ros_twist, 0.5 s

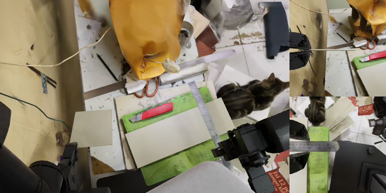R 186 -229 125, 0 0 -100, -16 99 0, 26. L 286 220 204, 69 -16 -71, -69 13 -71, 2. Camera 184 28 1029, 24 -5 -97, -20 -98 0

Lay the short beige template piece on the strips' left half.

right_twist: {linear: {x: 0.000, y: 0.000, z: 0.000}, angular: {x: 0.00, y: 0.00, z: 0.00}}
right_gripper: {position: 0.000}
left_twist: {linear: {x: 0.029, y: -0.109, z: -0.036}, angular: {x: -0.21, y: -0.09, z: -0.68}}
left_gripper: {position: 0.000}
